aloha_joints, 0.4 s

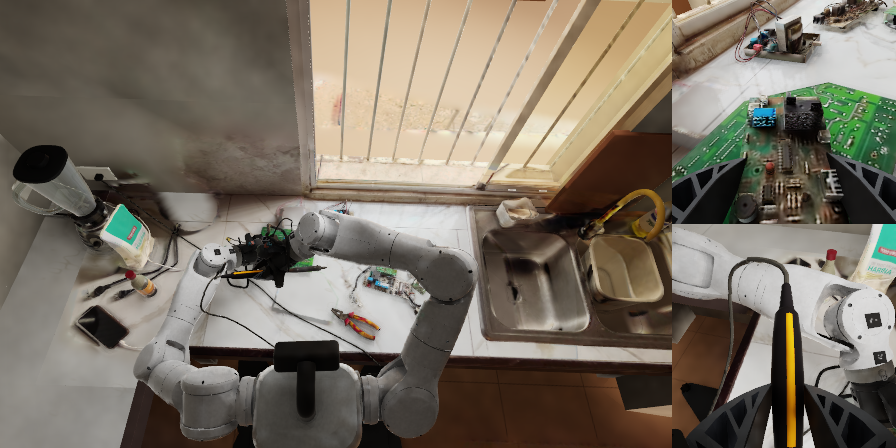R joints 40 -69 -32 -101 100 17 36, 330 148 289, -13 72 -68, 99 17 0, 21. L joints 64 -47 -60 -84 -19 19 -50, 521 138 41, 43 -71 -57, -89 -45 -11, 65. Camera -82 -39 1280, 50 -3 -87, -2 -100 2
[1.110, -0.817, -1.049, -1.465, -0.329, 0.329, -0.868, 0.73, 0.693, -1.198, -0.566, -1.764, 1.747, 0.291, 0.624, 0.24]

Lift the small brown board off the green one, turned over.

[1.270, -0.740, -1.099, -1.684, -0.226, 0.176, -0.653, 0.28, 0.694, -1.234, -0.548, -1.702, 1.759, 0.310, 0.655, 0.00]
